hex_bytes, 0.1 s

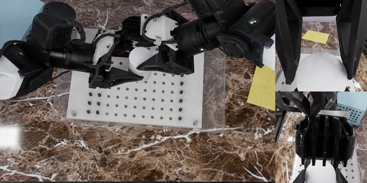R 4 688 265, -76 65 -4, 0 6 100, 43. L -8 738 262, 95 32 -6, -4 -7 -100, 47. Camera 875, -1 96 27, 100 1 0

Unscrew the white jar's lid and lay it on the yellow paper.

80181C7EB8B17FF760B5B80D7EB7E374D7F982BB01
